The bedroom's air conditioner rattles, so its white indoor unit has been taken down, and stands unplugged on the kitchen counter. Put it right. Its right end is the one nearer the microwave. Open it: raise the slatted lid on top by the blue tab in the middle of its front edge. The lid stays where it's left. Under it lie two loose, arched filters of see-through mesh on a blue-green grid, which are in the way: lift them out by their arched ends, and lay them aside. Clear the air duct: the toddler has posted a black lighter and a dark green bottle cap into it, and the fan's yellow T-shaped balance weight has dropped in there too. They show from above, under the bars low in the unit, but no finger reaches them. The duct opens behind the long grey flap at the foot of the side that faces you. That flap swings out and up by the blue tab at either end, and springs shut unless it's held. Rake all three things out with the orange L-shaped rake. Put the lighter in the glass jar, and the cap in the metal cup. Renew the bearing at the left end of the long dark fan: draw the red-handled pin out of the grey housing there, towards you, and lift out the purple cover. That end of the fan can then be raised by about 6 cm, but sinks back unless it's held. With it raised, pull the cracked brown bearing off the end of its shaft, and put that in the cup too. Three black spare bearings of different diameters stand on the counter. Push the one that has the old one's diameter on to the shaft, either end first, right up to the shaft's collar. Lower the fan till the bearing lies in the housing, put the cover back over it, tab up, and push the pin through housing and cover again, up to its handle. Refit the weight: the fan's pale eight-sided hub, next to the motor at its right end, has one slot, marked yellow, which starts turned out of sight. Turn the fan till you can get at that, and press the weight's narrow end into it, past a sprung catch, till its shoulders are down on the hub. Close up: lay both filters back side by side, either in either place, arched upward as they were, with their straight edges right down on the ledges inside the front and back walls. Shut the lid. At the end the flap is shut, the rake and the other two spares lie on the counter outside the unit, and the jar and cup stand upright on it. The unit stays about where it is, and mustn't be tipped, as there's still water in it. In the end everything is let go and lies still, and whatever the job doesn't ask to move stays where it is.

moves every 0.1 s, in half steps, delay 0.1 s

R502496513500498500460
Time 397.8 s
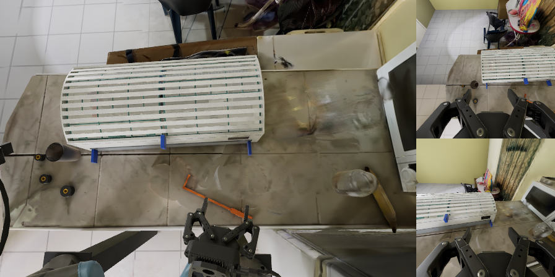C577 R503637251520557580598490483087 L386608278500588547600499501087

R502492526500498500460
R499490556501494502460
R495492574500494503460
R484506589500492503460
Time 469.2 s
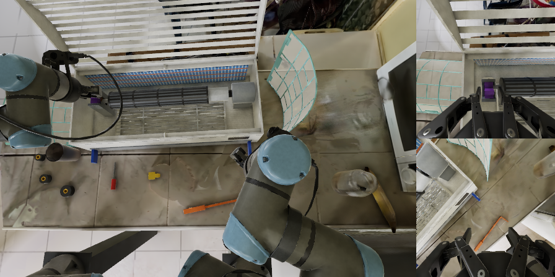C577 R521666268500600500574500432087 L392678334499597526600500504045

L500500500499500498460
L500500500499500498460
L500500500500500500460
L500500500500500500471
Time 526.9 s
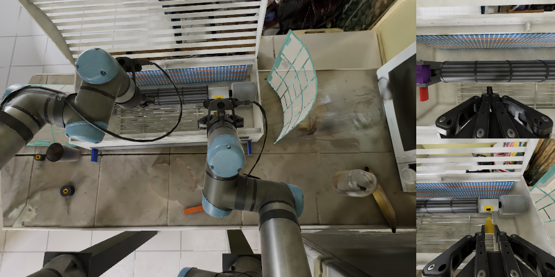C577 R499680316497582557600501504025 L434684325499600509600500504000

hold
L501516494
L501532492
L500554497
L500566507
L499548516
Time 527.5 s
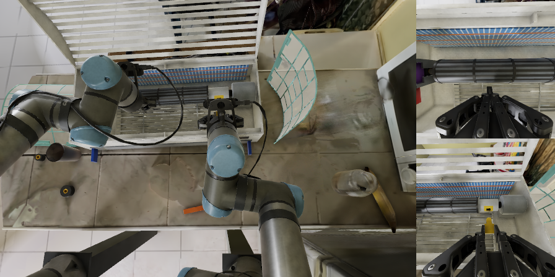C577 R499680316497582557600501504025 L434690324499600509600500504000

L499524518
L498496514
L499486506
L498476504
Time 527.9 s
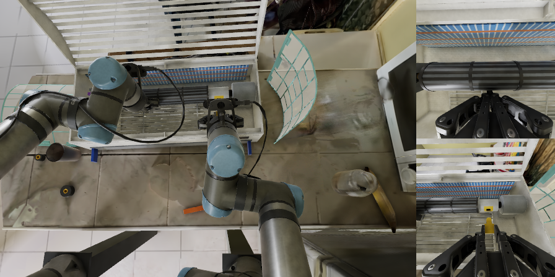C577 R499680316497582557600501504025 L434694326499600508600501504000

L498472504
L499482498
L498490491
L499498486
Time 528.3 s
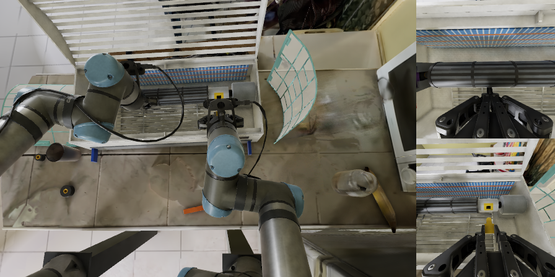C577 R499680316497582557600501504025 L434691325499600508600500504000

L501502482
L502502489
L501500494
hold
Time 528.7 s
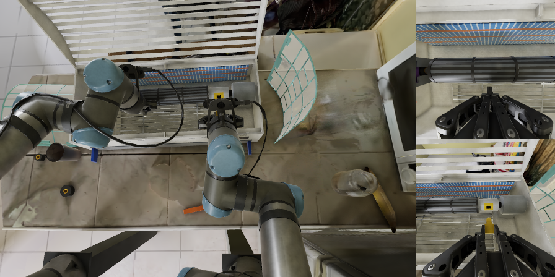C577 R499680316497582557600501504025 L434691323499600509600500504000

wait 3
R500498503492500499490 L501488494
R499496508484500499490 L500474490
R499492516473500497490 L494444482500500497536
R500492520466500498490 L486424478501500494536
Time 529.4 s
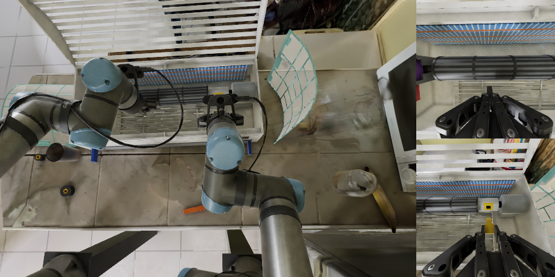C577 R499680317498586552600500504025 L434688322499600508600500504000

R499492523459500498490 L451416487501498484536
R499492523459500498490 L417422499502496476523
R499492523459500498490 L382440508505496469510
R498492521459500498490 L370454509505496466500
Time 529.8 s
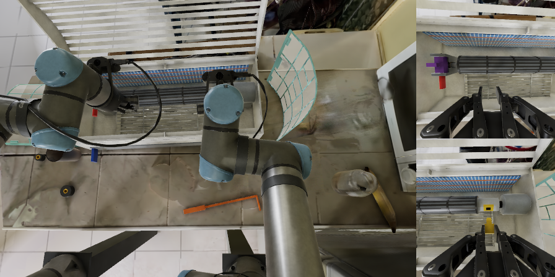C577 R499678321499596529600500504025 L424674320510599510599490505036

R498492524459500498490 L360474509503496468500
R498494524460500497490 L358482510503494468500
R499504528472500499490 L358490510503496468500
R499516528484500499490 L356494510503496468500
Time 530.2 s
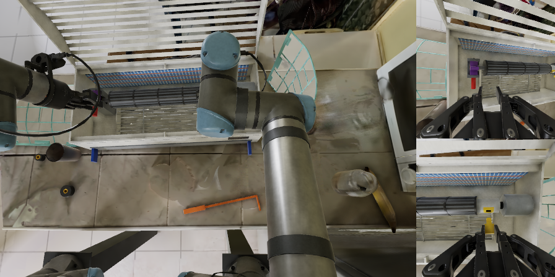C577 R499677325500600504600500504025 L399669321530595513595469508036

R499520523 L357500511503496468500
R499516518 L356504510505494469500
R498512514 L357508511505494469500
R498510514 L357510511503496468500
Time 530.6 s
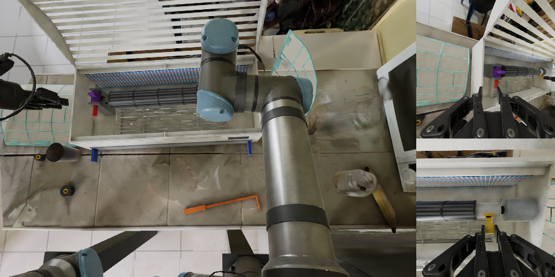C577 R499680329500600500600500504025 L373669323548586516586451509036

R499510513 L355514512503496468500
R499510513 L355514512503496468500
R499506508 L357518511505494469500
R498502504 L357520511503494468500
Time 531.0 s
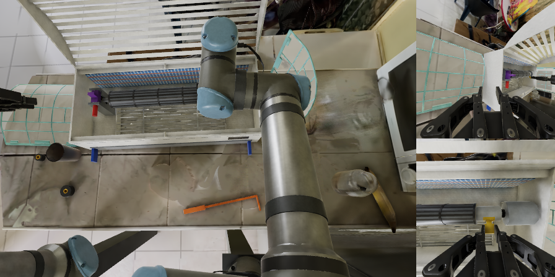C577 R499681331500600500600500504025 L347671325564575519574434510036

L357526511503494468500
L357528511503496468500
L358534510506496468500
L358536510506496468500
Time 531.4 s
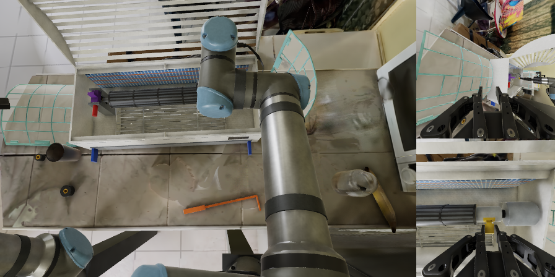C577 R499682331500600500600500504025 L321675327577560523559420511036

L363550509503494468500
L368558510503494468500
L393572509503496470500
L414574508504496472500
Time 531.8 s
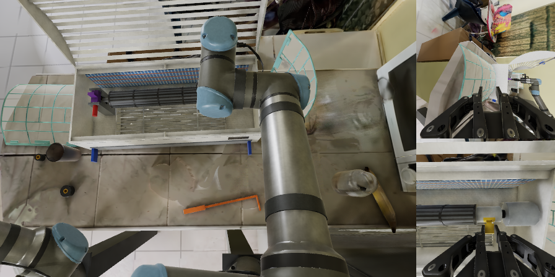C577 R499682332501600500600499504025 L297684328587542527541409510036

L446560505503498480500
L462542503502498486500
L484520502
L493510500
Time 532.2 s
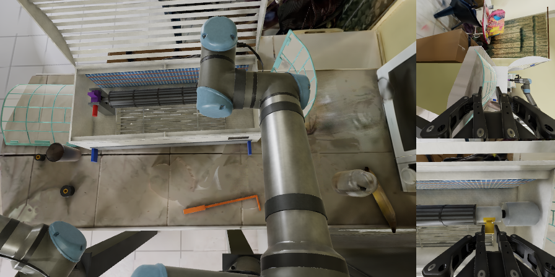C577 R499682332501600500600499504025 L287694329591531528530405509036

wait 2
R501502502
R500504503
R501504504
R501504504
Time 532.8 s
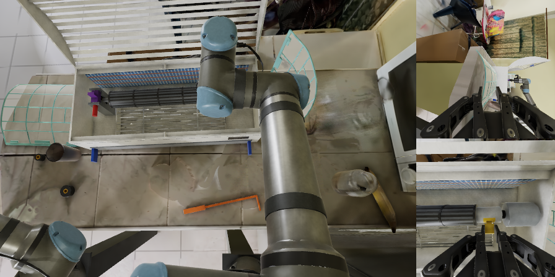C577 R499682332501600500600499504025 L287694329591531528529405509036

R501502504
R501502504
R501502504
R501504504
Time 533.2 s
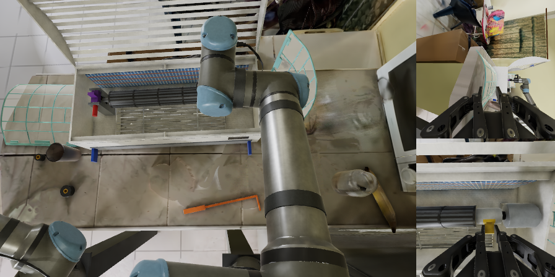C577 R499683333501600500600499504025 L286694329591531528529405509036

R501504504
R501502504
hold
R500500500
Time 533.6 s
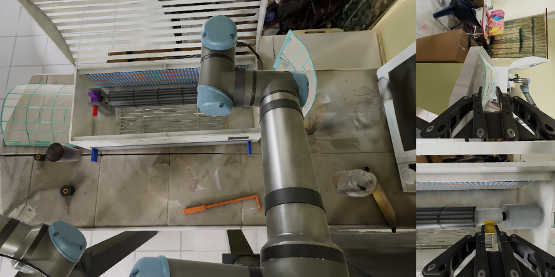C577 R499683333501600499600499504025 L286694329591531528529405509036

hold
R500498500
R500498497
R502496496
R500496497
R500498497
hold
hold
R500498500
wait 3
R501498502500500500520
R501498502500500500520
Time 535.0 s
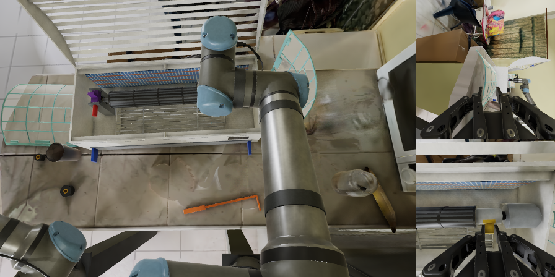C577 R499683333501600499600499504025 L286694329591531528529405509036

R501498502500500500520
R500500500500500500513
hold
hold
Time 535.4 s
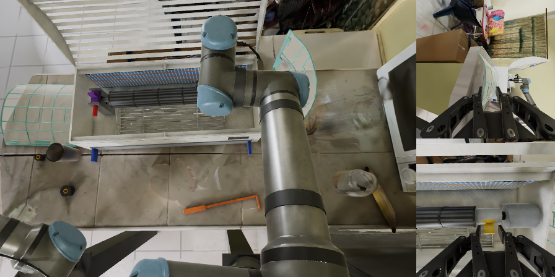C577 R499682333501600499600499504045 L286694329591531528529405509036

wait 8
R501490487
R501480474
R504446462
R506422458503500500500
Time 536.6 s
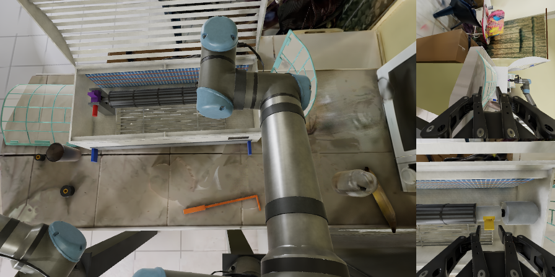C577 R499680330501600500600499504045 L286694329591531528529405509036

R517384473508500501500
R526366488511500502500
R548356502513500501500
R564362500513500501500
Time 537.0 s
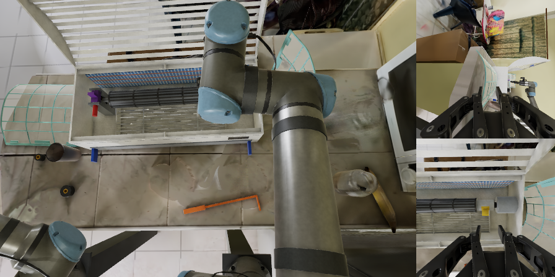C577 R503659326500600505600500504045 L286694329591531528529405509036

R589376499513500501500
R602386497513500501500
R620408498513500501500
R629420497513500501500
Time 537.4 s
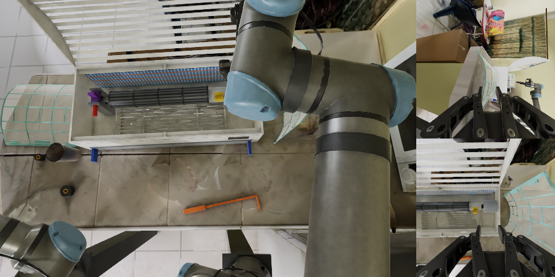C577 R516639326500599512600500504045 L286694329591531528529405509036

R642442497513500501500
R646454496513500501500
R636482496511500502500
R623498499511500502500
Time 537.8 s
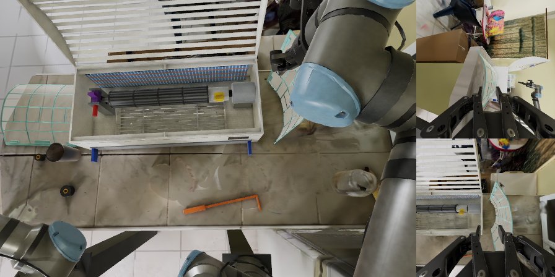C577 R544626325499598521600500504045 L286694329591531528529405509036

R584512500507500500500
R556518498
R522514499
R512508499
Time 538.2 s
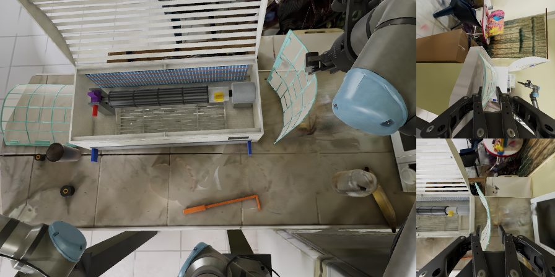C577 R559627325499597525600500504045 L286694329591531528529405509036

hold
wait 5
R497518502503498500500
R495534506
R494554512503498500482
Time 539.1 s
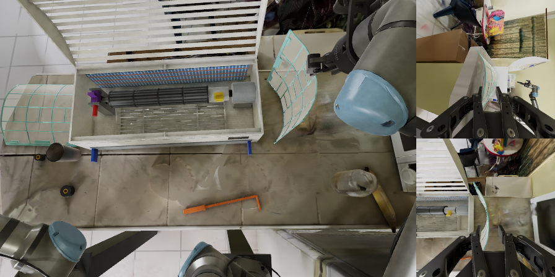C577 R560630325499597526600500504045 L286694329591531528529405509036

R496558515500500500482
R498556514500500500484
R498546511
R499524506
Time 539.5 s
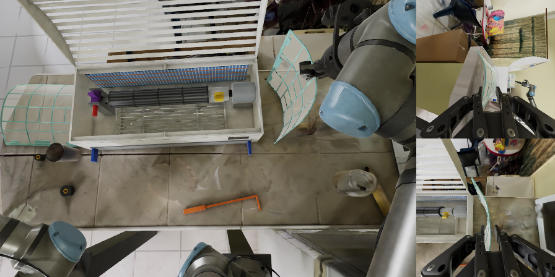C577 R559638328499596526600500505027 L286694329591531528529405509036

R498512501
R500502500500500500472
R500502500500500500472
R500502500500500500473
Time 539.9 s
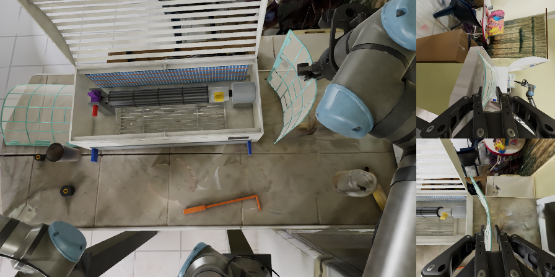C577 R559641328499596526600500505019 L286694329591531528529405509036

R499502498500500500488
R499502498500500500495
hold
hold
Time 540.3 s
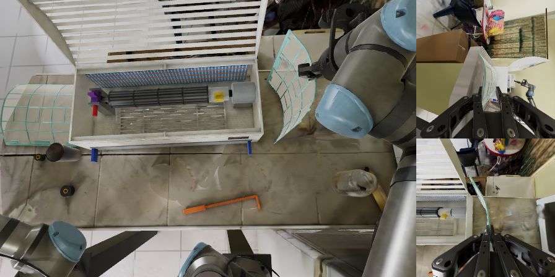C577 R559641328499596527600500505003 L286694329591531528529405509036

hold
R499486498
R499470498
R498426501
R498396501
R464392499502500486496
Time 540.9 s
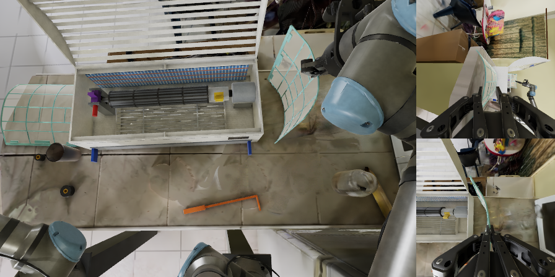C577 R559634328499597526600500505003 L286694329591531528529405509036

R433410497503500473496
R389430495502500456496
R373438497502500449496
R358446496504500445496
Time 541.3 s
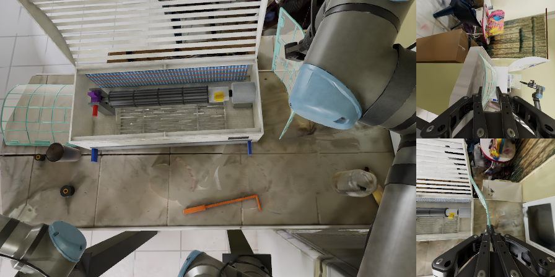C577 R546618328517595527598481505003 L286694329591531528529405509036

R360448496502500446496
R359462494503500443496
R356474497502500442496
R356510497503500440496
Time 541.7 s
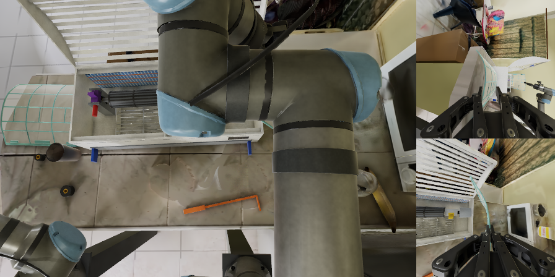C577 R520610327549583528585448504003 L286694329591531528529405509036

R363534499503502440496
R376570500503500443496
R382586502502500446496
R390600502502500449496
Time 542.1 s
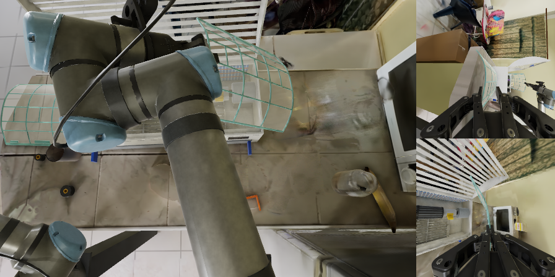C577 R495617327576559529561420503003 L286694329591531528529405509036

R390602502504500448496
R392600502504500448496
R391600503502498449496
R405592506502500456496
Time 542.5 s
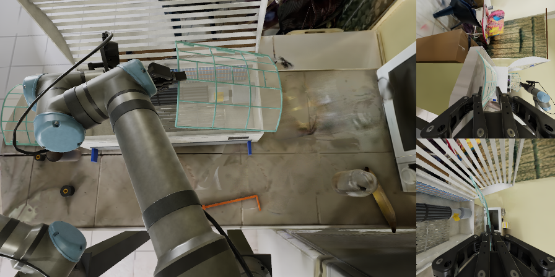C577 R475636327591530530531405502003 L286694329591531528529405509036

R420588507503500463496
R456566508502500479496
R480550510500498490496
R499522506
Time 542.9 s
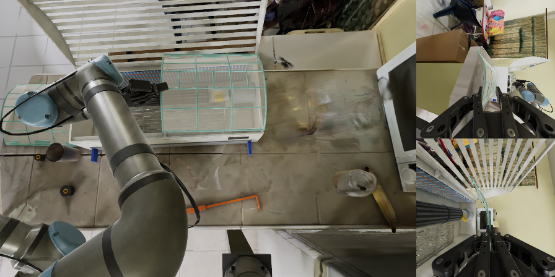C577 R463651328595511530511401501003 L286694329591531528529405509036

R500512503
hold
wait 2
R500512503
R498524504
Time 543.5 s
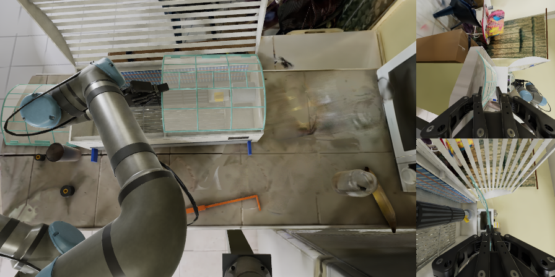C577 R462653329595510531510401501003 L286694329591531528529405509036

R498536507
R496538505
R498534504
R498528501
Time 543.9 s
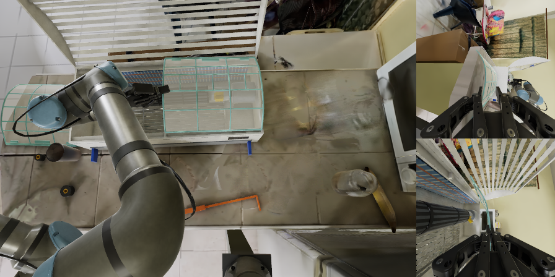C577 R462658329595510531510401501003 L286694329591531528529405509036

R500522500
R500522500
R498520501498500501532
R496522501496502505532
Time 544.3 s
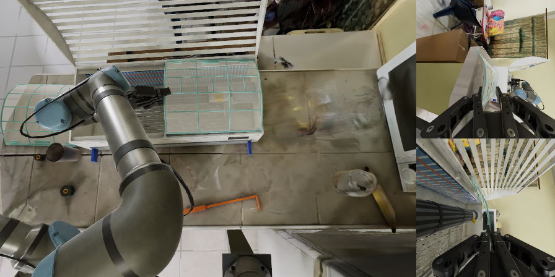C577 R462663330595510531511401501003 L286694329591531528529405509036

R496522501494502509532
R497524500494502509521
R499520498494500509509
R497518500496500508500
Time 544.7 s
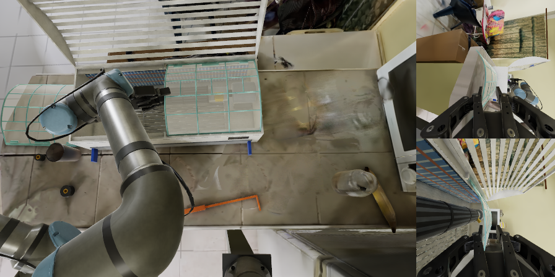C577 R461667330594516530515401504035 L286694329591531528529405509036

R499510498498500507500
hold
hold
hold
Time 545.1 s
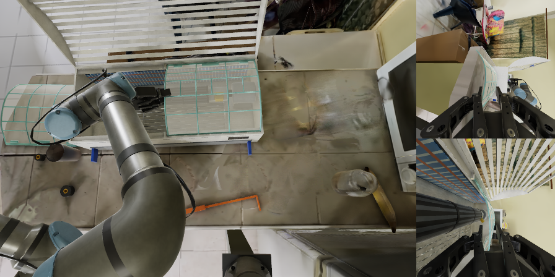C577 R461670330594519529518402506035 L286694329591531528529405509036

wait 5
R485496496 L514506505500506500500
R471494491 L529512509500514500500
R449484485500500503500 L551518515500514500500
R440482482 L561520515500510500500
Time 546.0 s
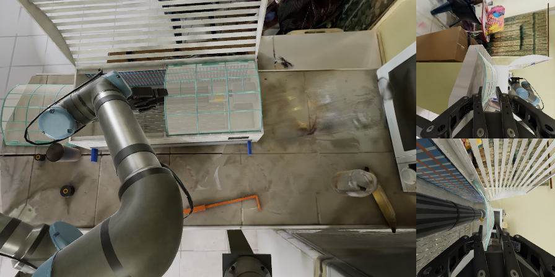C577 R458668329594520529519402506035 L289696330592531524530405508036

R452444486494500519500 L555518514
R473416490489500533500 L544510512
R503390478492498556500 L525494507505500486464
R518390467497498567500 L517480503508500474464
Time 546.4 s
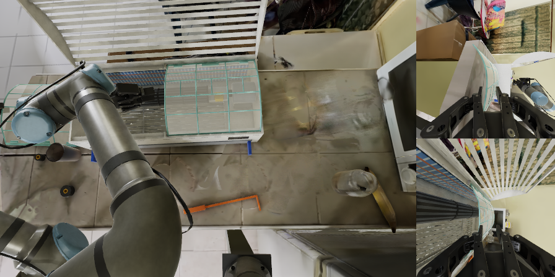C577 R450657326590534528533406509035 L298699332593530521529405507036

R535402449506498575500 L507472502513500463464
R541416445510498577500 L506476501511500464480
R547426438513498578500 L501486502508500477493
R548426440513498578500 L500494500503500490495
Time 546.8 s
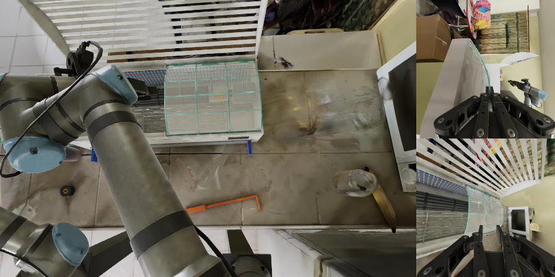C577 R456640317564570531572431507035 L300695332597509522509400500004

R547426438511498576500
R547428438513500578500
R541432445512500571500
R536438451511500562500
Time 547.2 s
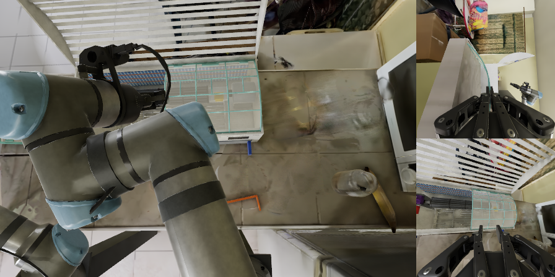C577 R465626306523590538596473504035 L300694332597507522507400500003

R525458467506498542500
R518472477504498529500
R508490491502500513500
R505496496
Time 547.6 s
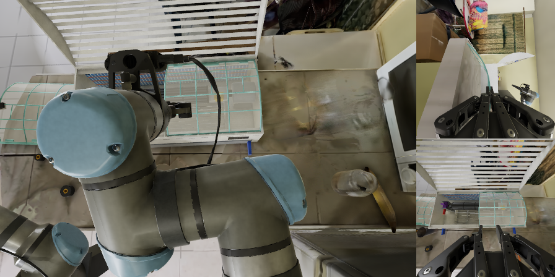C577 R470618300499591542600500504035 L300694332597506522507400500003

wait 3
L500486500
L500472500
L498430501
L496398501
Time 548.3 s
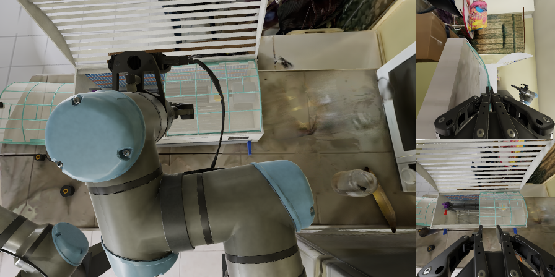C577 R470618300498591542600501504035 L300691332597506522506400500003

L496366501
L497356500
L502356499
L506362498
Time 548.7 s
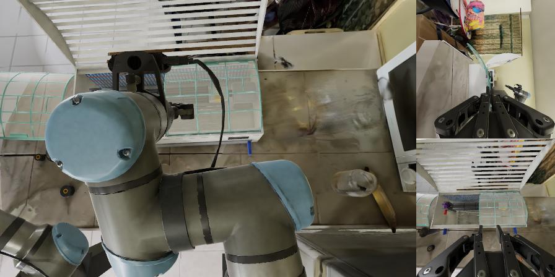C577 R470618300498591542600501504035 L300668332597506523506400500003

L540396498
L574424495500498500497
L617466493
L636486492500496500497
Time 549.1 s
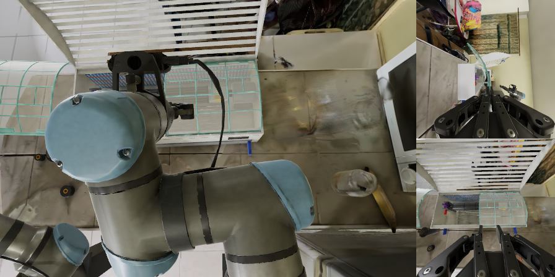C577 R470618300498591542600501504035 L308651332597506523506400500003

L648500492
L648500492500496500497
L648500492
L650500491500496500497
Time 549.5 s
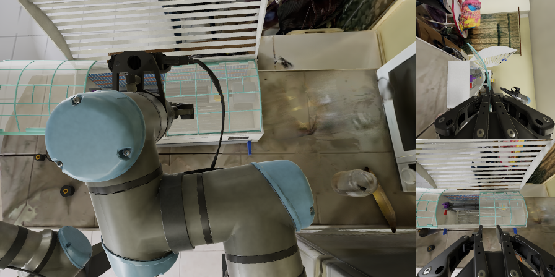C577 R470618300498591542600501504035 L334650330597506525506400500003

L648500492500496500497
L650502491
L643502492500496500497
L642502490
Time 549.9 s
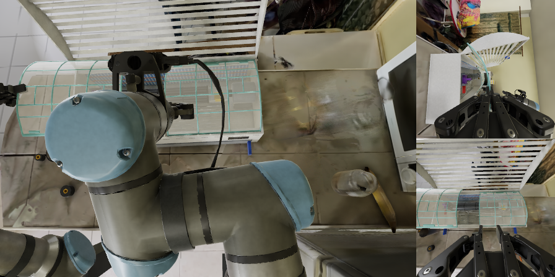C577 R470618300498591542600501504035 L361651329596505528506400500003

L614508496
L590516498500498500497
L548526504
L528530504
